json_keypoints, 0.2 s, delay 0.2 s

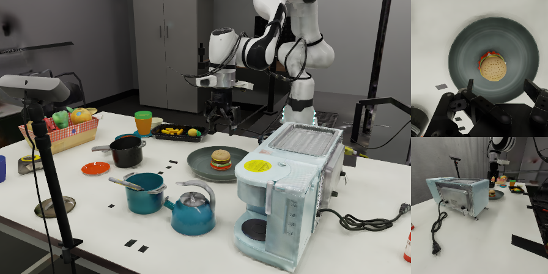R 575 -155 138, 0 0 -100, 27 96 0, 88. Camera 1616 296 555, -84 -41 -36, -44 90 0
{"arm": {"points": [574.6, -155.7, 258.4, 560.1, -207.1, 138.2, 589.4, -103.6, 138.5]}}

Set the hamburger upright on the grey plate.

{"arm": {"points": [576.6, -155.0, 256.7, 562.2, -206.6, 136.6, 591.5, -103.1, 136.8]}}
